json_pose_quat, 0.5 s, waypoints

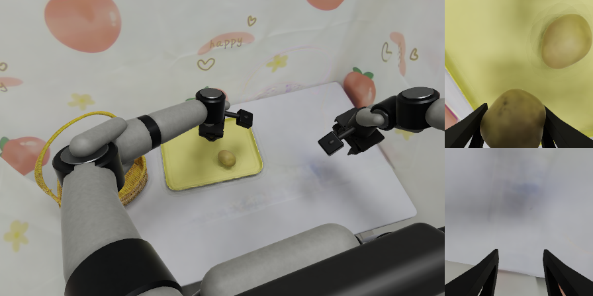R 255 -349 158, 1 -1 -100, 98 17 1, 43. L 453 -44 85, 5 3 -100, -91 41 -3, 46. Camera 23 76 822, 44 -16 -88, -33 -94 0
{"right": {"position": [0.255, -0.349, 0.158], "rotation": [0.007, 0.642, 0.766, 0.001], "gripper": 0.043}, "left": {"position": [0.453, -0.044, 0.085], "rotation": [0.027, -0.542, 0.840, -0.002], "gripper": 0.046}}

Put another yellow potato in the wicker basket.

{"right": {"position": [0.255, -0.347, 0.158], "rotation": [0.007, 0.641, 0.767, 0.002], "gripper": 0.045}, "left": {"position": [0.427, 0.163, 0.129], "rotation": [0.030, -0.381, 0.922, 0.061], "gripper": 0.030}}
